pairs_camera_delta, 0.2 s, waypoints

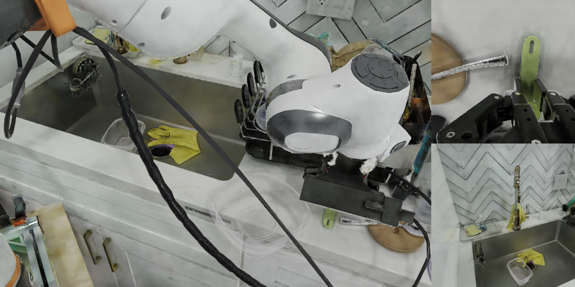R 232 114 704, 10 58 81, -92 -24 29, 18. Camera 562, 0 -77 -64

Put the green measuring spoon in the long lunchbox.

position x=-21 y=-52 z=-43 rotation rx=-0.2 ry=-0.1 rz=+0.3 grip=-18
